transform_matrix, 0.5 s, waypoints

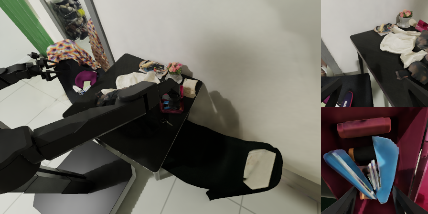R 601 -419 44, 12 -5 -99, 93 35 10, 54. L 394 281 208, 81 -47 -34, -50 -87 0, 92. Camera 129 -572 805, 46 25 -85, 48 -88 0
right matrix: -0.343 0.931 0.123 0.601 0.935 0.351 -0.051 -0.419 -0.090 0.097 -0.991 0.044; gripper: 0.054
left matrix: 0.296 -0.499 0.815 0.394 -0.167 -0.867 -0.470 0.281 0.941 0.003 -0.340 0.208; gripper: 0.092

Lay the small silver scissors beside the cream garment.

right matrix: -0.277 0.954 0.114 0.587 0.961 0.276 0.024 -0.423 -0.009 0.116 -0.993 0.123
left matrix: 0.298 -0.498 0.815 0.394 -0.168 -0.867 -0.469 0.281 0.940 0.003 -0.342 0.208; gripper: 0.093
